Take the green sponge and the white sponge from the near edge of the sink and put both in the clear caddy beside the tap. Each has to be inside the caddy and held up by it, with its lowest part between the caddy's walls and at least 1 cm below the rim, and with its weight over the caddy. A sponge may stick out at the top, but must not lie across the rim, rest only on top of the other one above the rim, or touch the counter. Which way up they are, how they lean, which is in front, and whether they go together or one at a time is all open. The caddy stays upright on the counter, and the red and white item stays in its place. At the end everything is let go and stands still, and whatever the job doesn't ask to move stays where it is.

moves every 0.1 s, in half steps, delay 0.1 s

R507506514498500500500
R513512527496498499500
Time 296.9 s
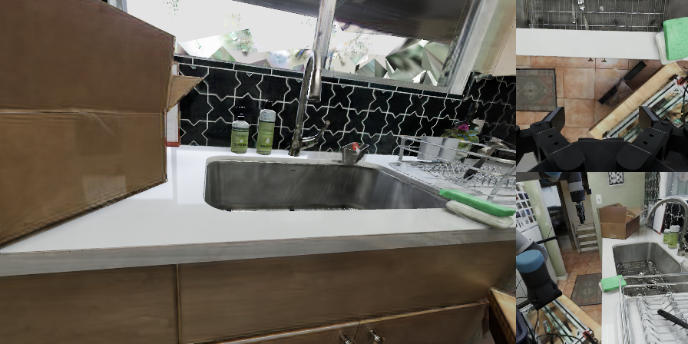C518 R591470325497600501597503524085

R528528561490496498500
R540542590484494497500
R556560622477492495500
R568572645469490493500
R577582657461488492500
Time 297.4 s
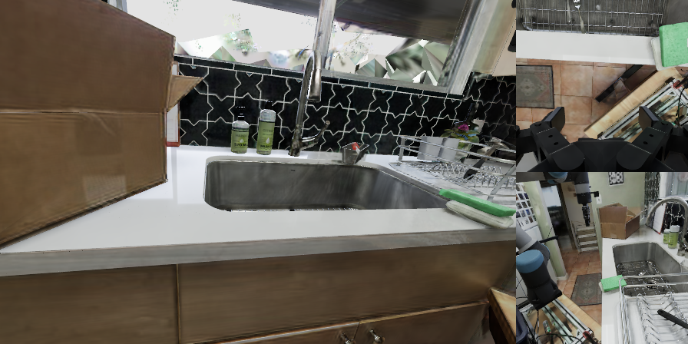C518 R595475335498600496597503526085

R584588665455486491500
R588594666451486492500
R592600665449484491500
R593606661447484491500
R596612657447484491500
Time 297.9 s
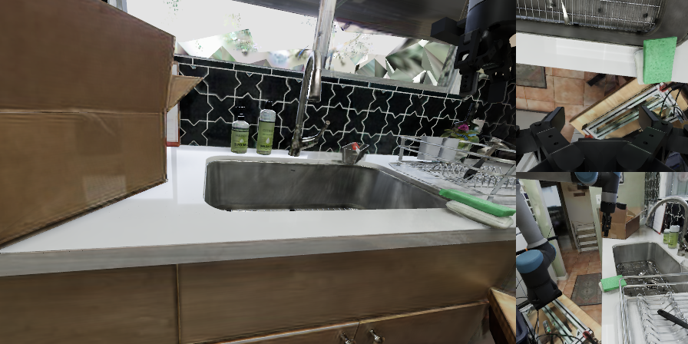C518 R609489362505596471594505533085

R595622649449484489500
R597630641451484490500
R597646621455484491500
R599658605457486491500
R589662564465488493500
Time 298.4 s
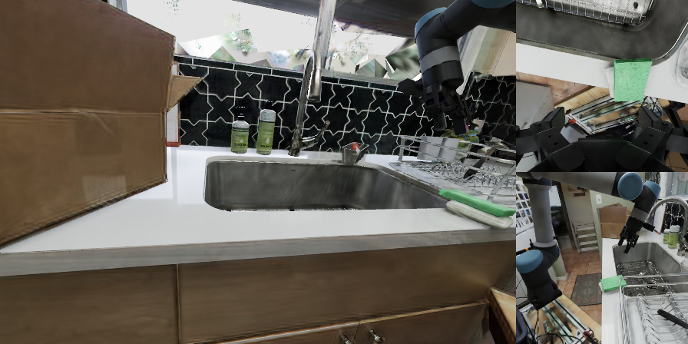C518 R623508383513585449592509539085

R580664529473492494500
R561638501482494496500
R545614481488496498500
R529576478494498501500
R518548481
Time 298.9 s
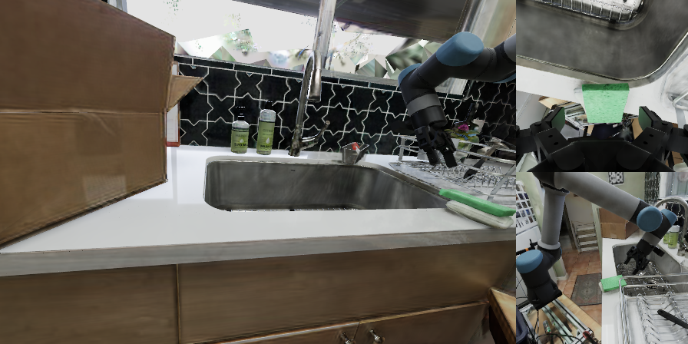C518 R632527387517579441591511541085

R509528486
R506516491
R504510493
R503506495
R501504494
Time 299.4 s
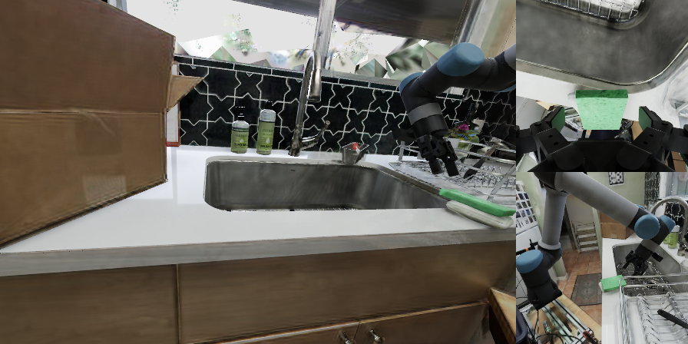C518 R633531385517579440590512541085

R501502496
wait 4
R502508490
R505516478500502498500
R509530467
R511542459
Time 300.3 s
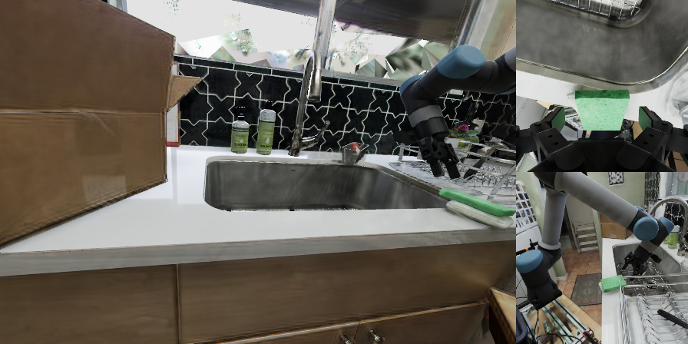C518 R634533384517578440591512541085

R512544464
R509542467
R507538475
R506534479
R505526485
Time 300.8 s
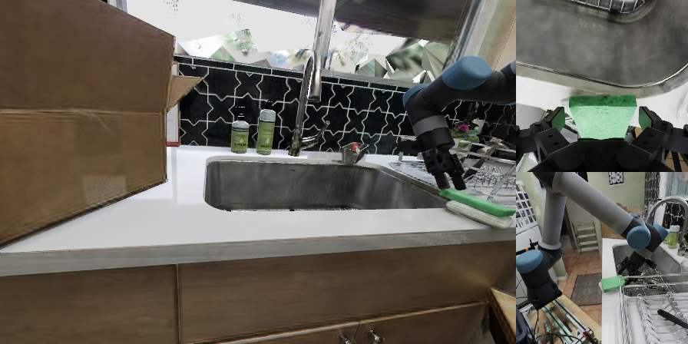C518 R635539378517578440591512540085

R504518491
R503510495
R502504498
hold
hold
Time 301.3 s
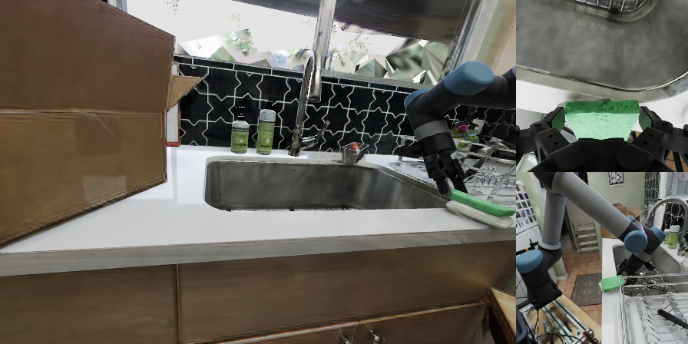C518 R636542377517578440591511540085

hold
R500498502498500500460
R500498502498500500460
R499496504498500500460
R499496504
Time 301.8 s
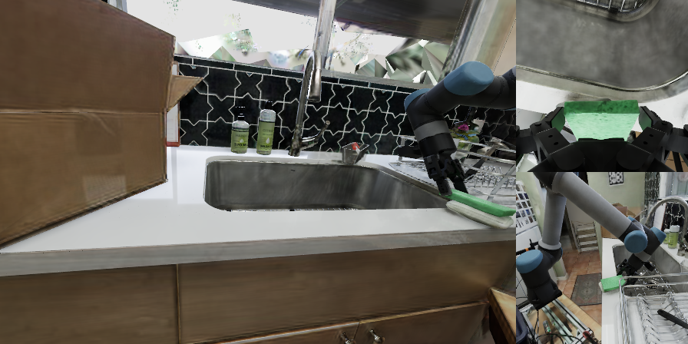C518 R636542377517578439591512540071

R497496504500500500460
R497496504500500500460
R497478505500500498460
R496460509500500498460
R493426533506498501490
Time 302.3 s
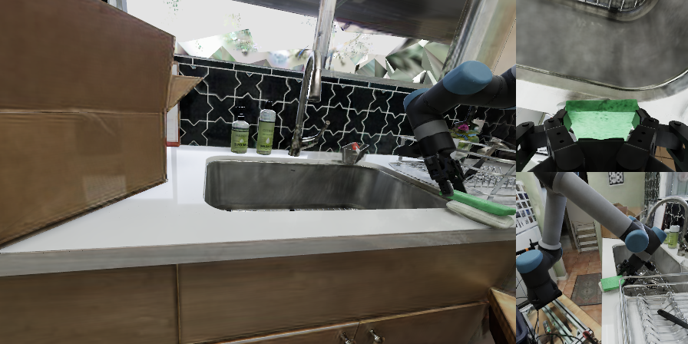C518 R636541377517577439591512540066

R488394559511498504490
R479374598526492514490
R472364631537488520490
R466368660548484526490
R462374682557480530490
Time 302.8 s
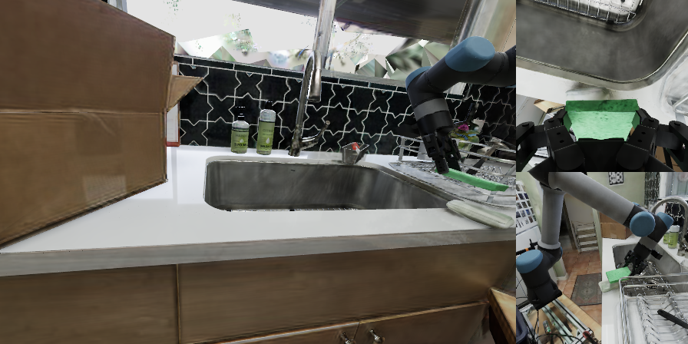C518 R634527387515583446589512543066

R458384698564476534490
R458394708570474537490
R457404716573474540490
R456412720575474540490
R455422724573474540490
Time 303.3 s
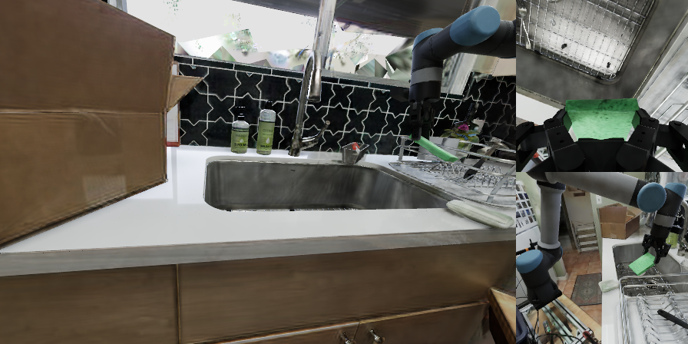C518 R628511420502598480580511558066

R455430725572476538490
R456444718562478534490
R458456710555480528490
R465468675543484521490
R472480641531488517490
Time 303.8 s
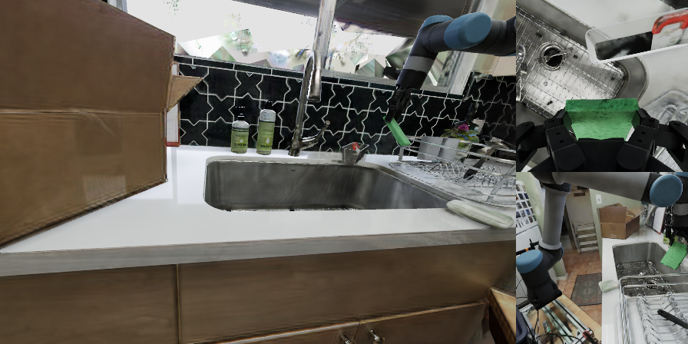C518 R622503449486599510573504569066

R482488596520492510490
R488492559511496506490
R493496533507498504490
R496496518
R498498508
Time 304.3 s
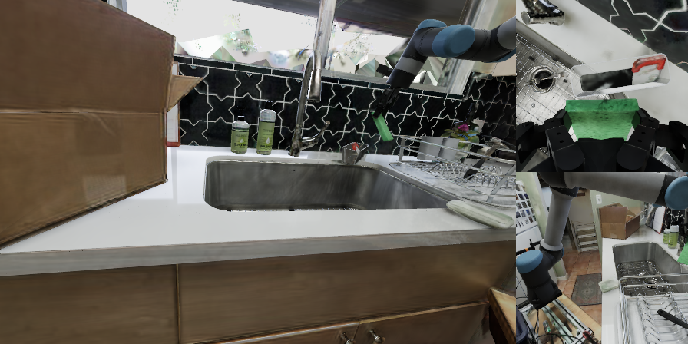C518 R619501463480596519570500572066

R499498506
R498498502
hold
hold
hold
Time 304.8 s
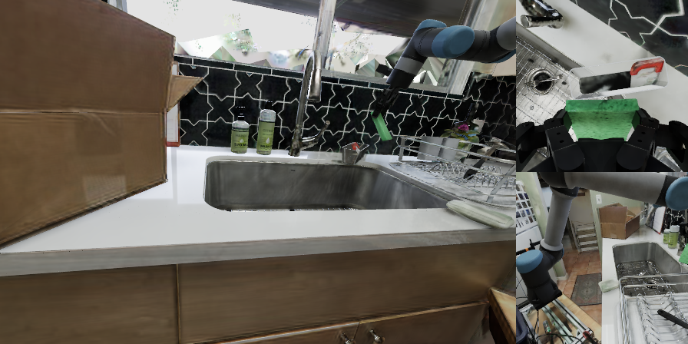C518 R619501464480596520569499572066

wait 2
R488494510501498504490
R477490522505498507490
R454476545516492520490
R433466566526488532490
R417480583539482547490
R407498591549478557490
R425552574544480552490
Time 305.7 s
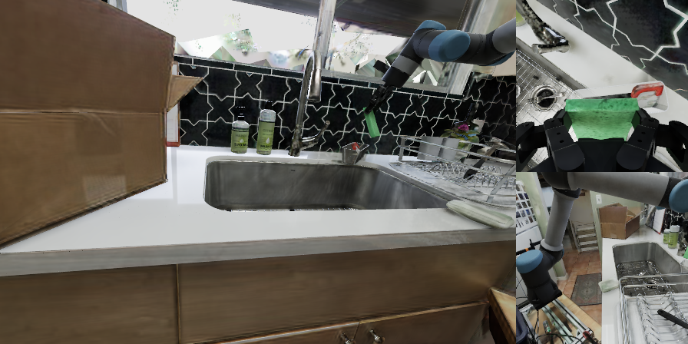C518 R611498471467590528566501575066

R446604554536482542490
R469624532523488527490
R485630515513492515490
R492612507507496508490
R498594502
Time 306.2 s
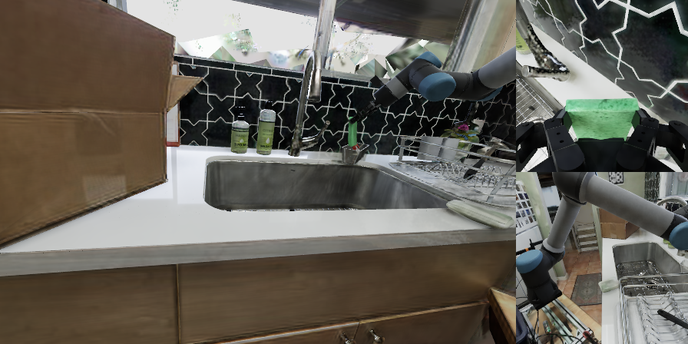C518 R603512479447575539560500580066

R500578500
R500566500
R502548500
R502534500
R502520500
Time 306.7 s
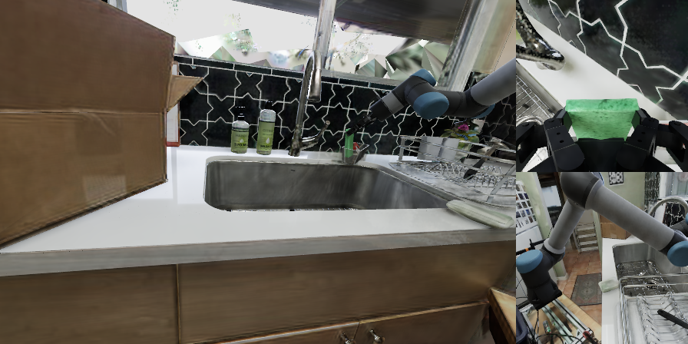C518 R603521479447575540559500580066

R502512498
R502508498
hold
hold
hold
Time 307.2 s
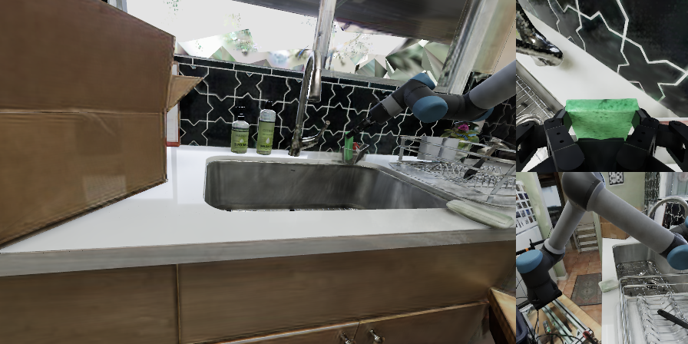C518 R603523479447575540559500580066

hold
hold
R498496500
R498496500
R498496502
R498496502
R498496502
R500496502
R500496502
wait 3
R500498500500500500519
R500498498500500500519
R500498498500500500519
R500498498500500500519
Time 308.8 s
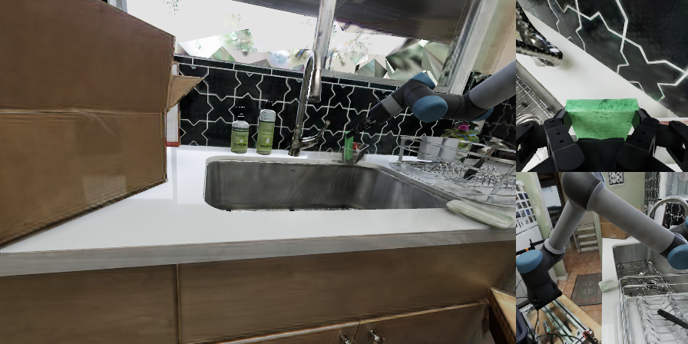C518 R603523480447575540559500580071

R508482493500500500515
R513466486
R529438457495502495500
R543414429488504489500
R554418381478510479500
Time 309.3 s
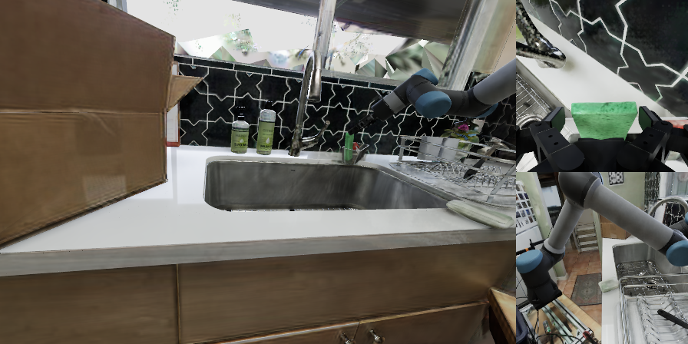C518 R605518477447576539560500580085

R562426341469514471500
R563454309459518463500
R561476286450520455500
R558498275443522449500
R555514268440524444500
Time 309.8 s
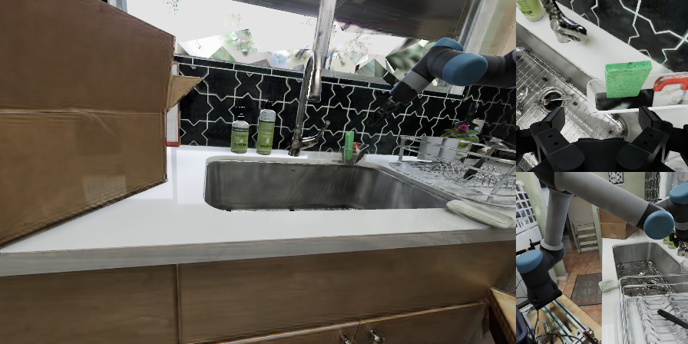C518 R613509455462588529565503576085

R551528266437524442500
R550538263437524440500
R549548265437524440500
R547554267439524442500
R546564271442522445500
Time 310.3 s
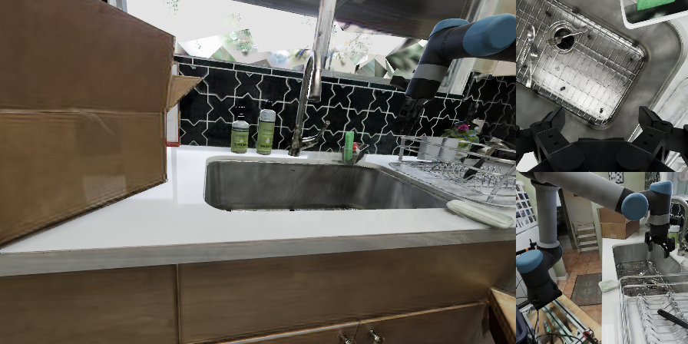C518 R620513420492600501576505565085

R545570275446522448500
R543578288452518455500
R540586302461514463500
R532580339473510474500
R526572375483506484500
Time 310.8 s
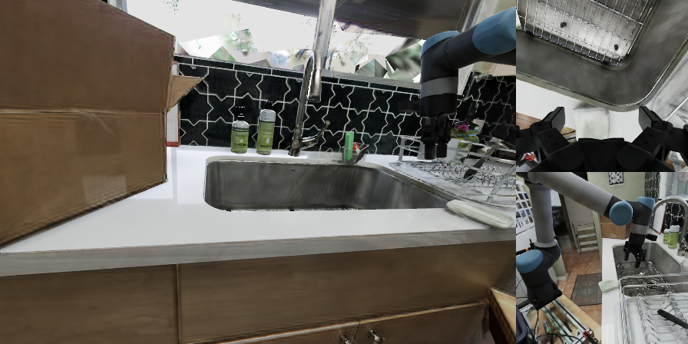C518 R627525385517595473583501555085

R518552416490504490500
R511534449495502495500
R506520473
R503512486
R501508494
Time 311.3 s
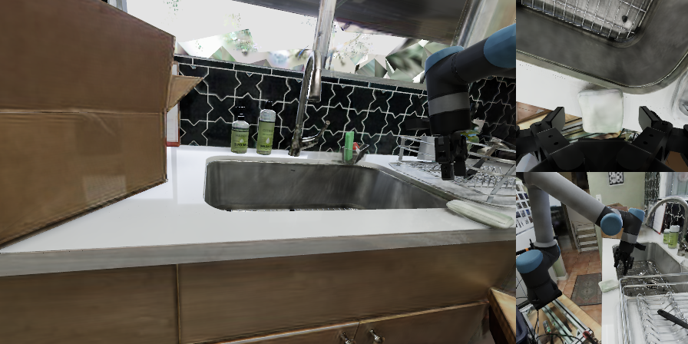C518 R629531375520593468584500554085

R501504496
R500504498
hold
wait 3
R503516496487500493500
R503532495475500484500
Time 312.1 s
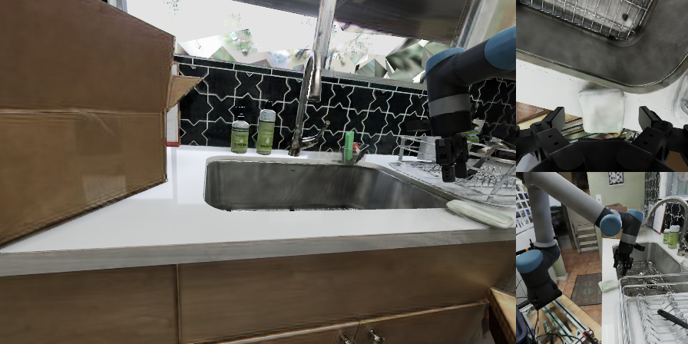C518 R629531375520593468584500554085

R510552484457500472500
R513566476444502464500
R516566473453502470500
R516562473466500478500
R516554475480500488500
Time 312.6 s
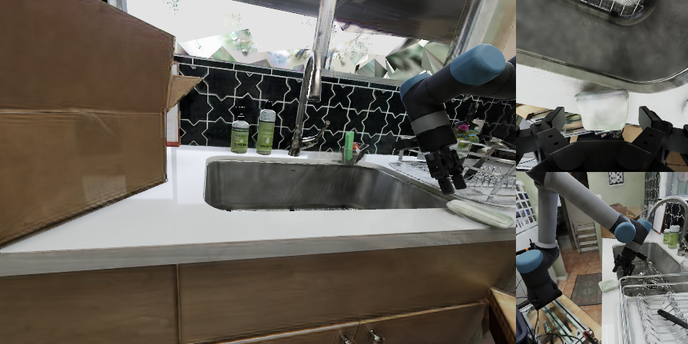C518 R631539372531581450585500553085

R515548479491500494500
R512534484
R508522489
R505512495
R503506496
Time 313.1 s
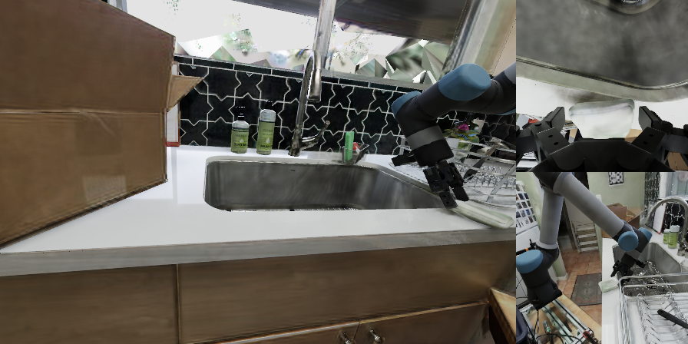C518 R632545369534577446585500553085

hold
hold
hold
hold
R500498502498500500460
R500496502498500500460
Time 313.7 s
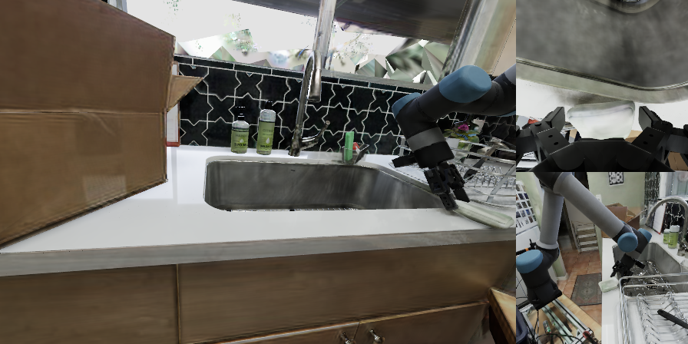C518 R633546369534577446585500553085

R499496504500500500460
R499496504
R497496505500500500460
R497496505500500500460
R496478507500500500460
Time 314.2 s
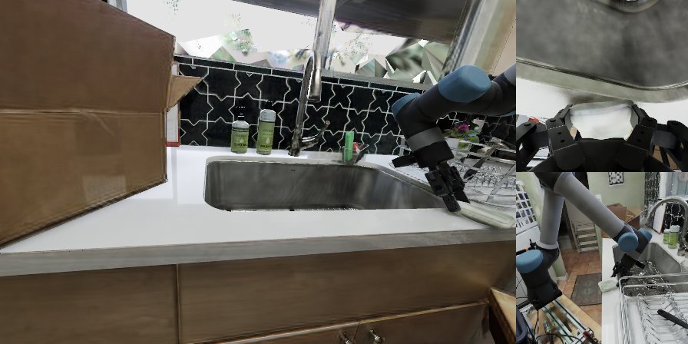C518 R633545369534576445585500553064

R498460510500500500460
R495426532505498503490
R495394554511498508490
R492372594523496517490
R490360627534496523490
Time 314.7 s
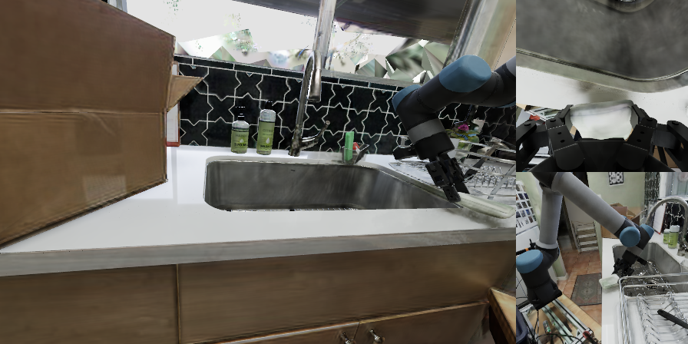C518 R632537373533578447585500553064

R489362657546494532490
R487368677555492538490
R486378693562492544490
R486388703568490547490
R486398714569490549490
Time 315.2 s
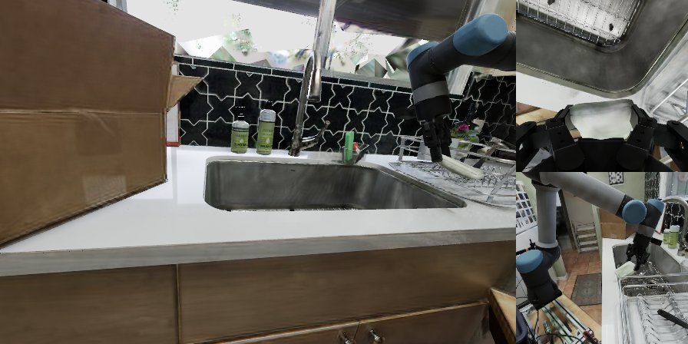C518 R631519397519593469583502556064

R485406718571490550490
R484416723570490547490
R485424726568490547490
R485440718561490541490
R487452708554492536490
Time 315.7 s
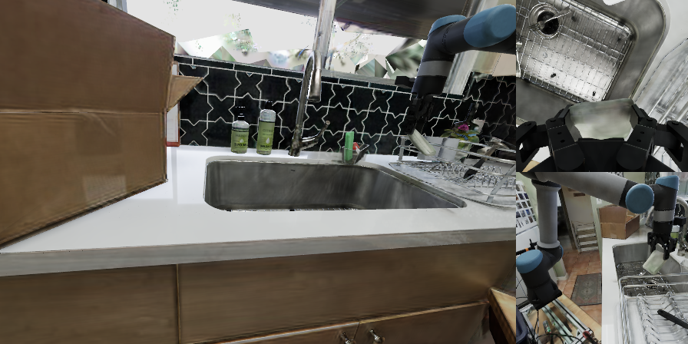C518 R628507430495600504580502561063

R490466674541494527490
R491476641531496519490
R494484595520496512490
R496490558511498506490
R497494532505498503490
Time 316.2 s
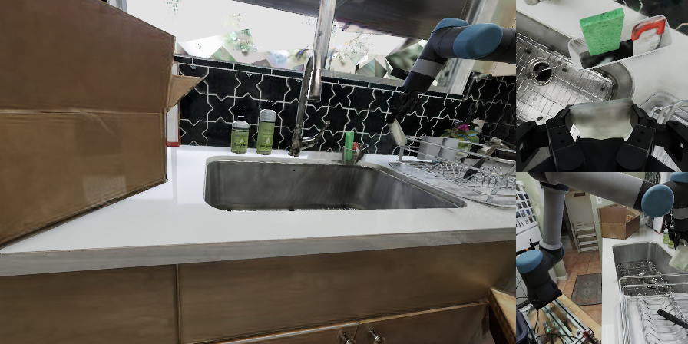C518 R627504452483596521578500563063

R496494518
R498496510
R497496505
R497496504
hold
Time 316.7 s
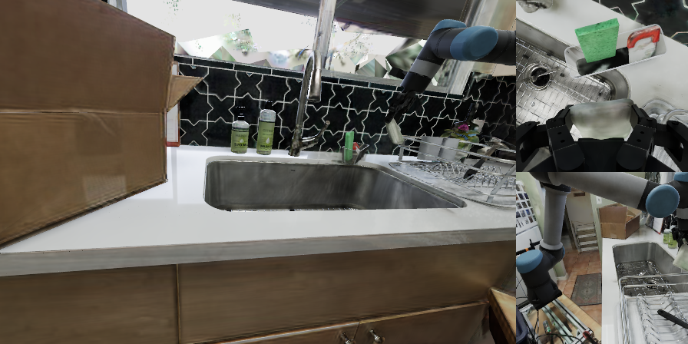C518 R627503454483596522578500563063

hold
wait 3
R487496512503498505490
R476490526507494508490
R452478553518486520490
R431466575530476531490
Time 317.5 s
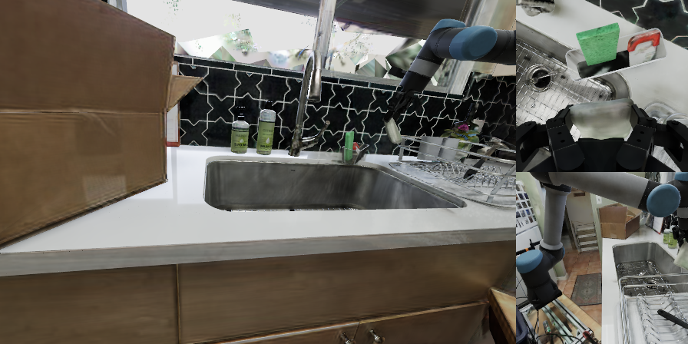C518 R625502456480595523577501564063

R412474596542466544490
R401482610550460552490
R416540597545464546490
R434594580539470539490
R458624553525480526490
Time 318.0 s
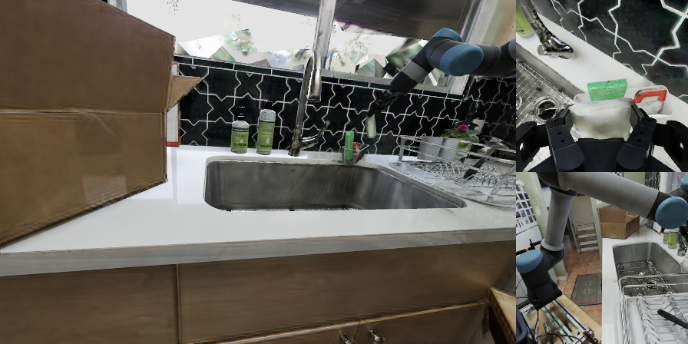C518 R612502470455581536564501577063

R477636532515488515490
R489620514509494508490
R497600505504498503490
R500582502
R502570500
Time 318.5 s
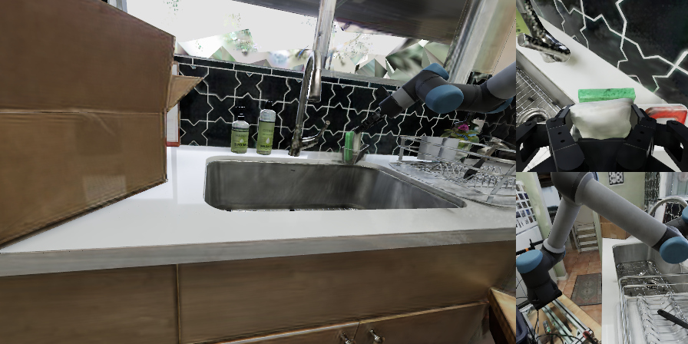C518 R608519474447576539560500580063

R502550498
R502534498
R502520498
R502512498
R502508498
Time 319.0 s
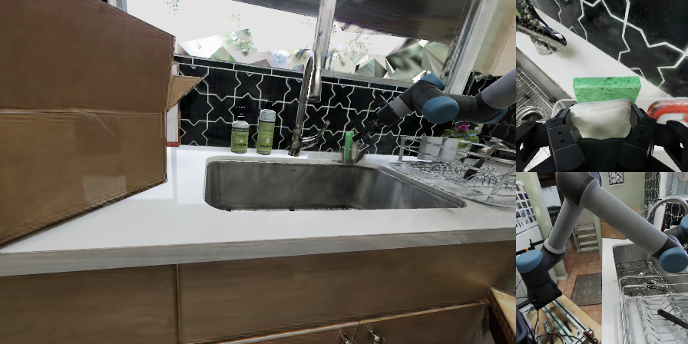C518 R609525474447576539560500580063

R502506498
R502504498
hold
hold
R502498500500500500522
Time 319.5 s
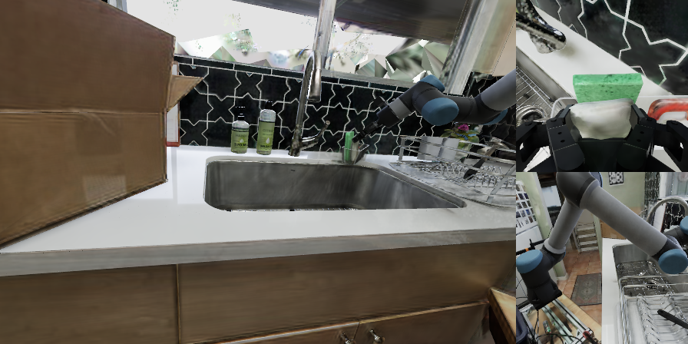C518 R609526474448576539560500580063

R502498500500500500522
R502496500500500500522
R502496500500500500522
R507482497502500500518
R509470494
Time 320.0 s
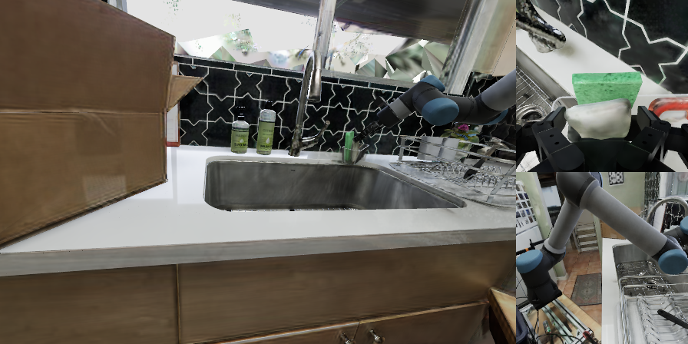C518 R609526474448576539560500580084

R519438486
R527412479
R534390474
R539376469
R534388473
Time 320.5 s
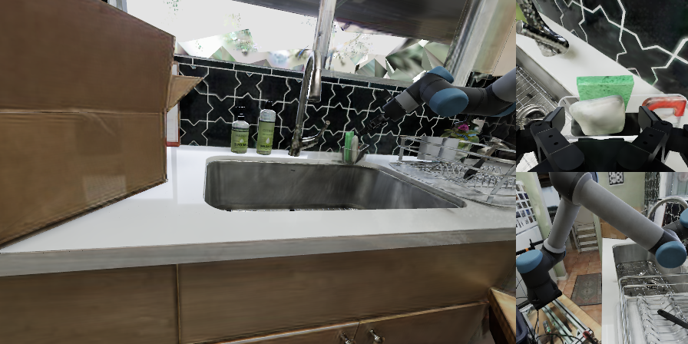C518 R612517472448576539560500580085

R530402476
R520432484
R511454488
R506472493
R501484496
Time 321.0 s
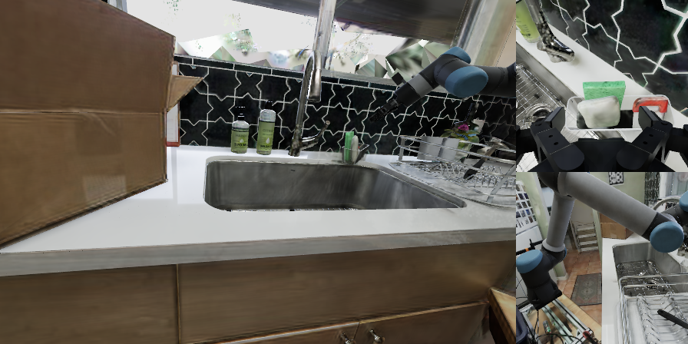C518 R617505469448576539560500580085

R500488498
R498492500
R498492500
R498494500
hold
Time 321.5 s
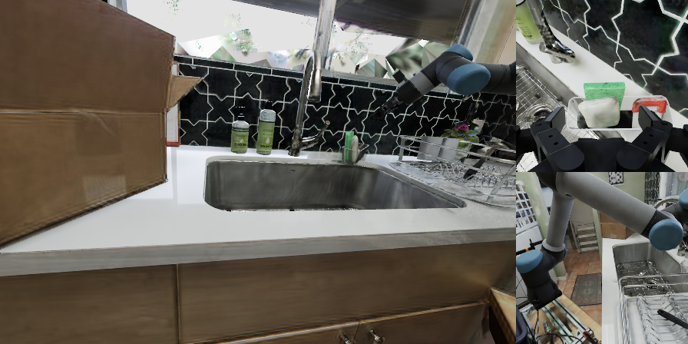C518 R617504468448575540560500580085

hold
hold
hold
hold
hold
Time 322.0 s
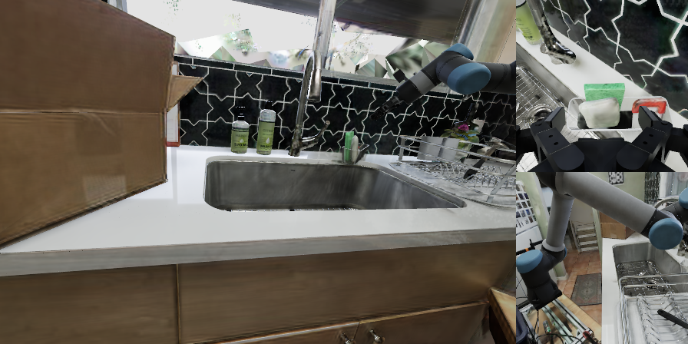C518 R617503468448575540560500580085

hold
hold
hold
hold
hold
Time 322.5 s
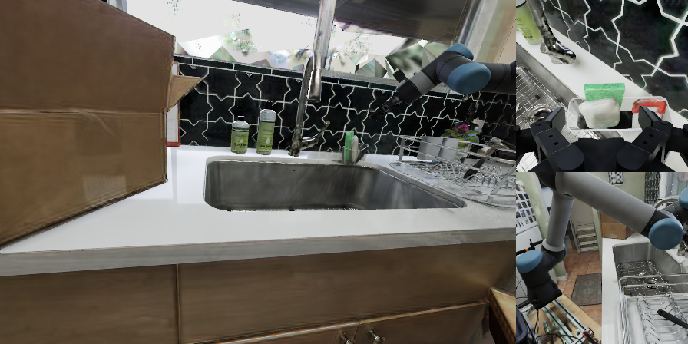C518 R617503468448575540560500580085

hold
hold
hold
hold
hold
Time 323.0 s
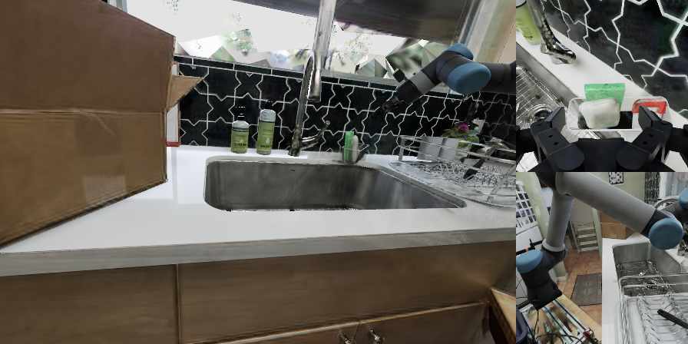C518 R616503468448575540560500580085

done
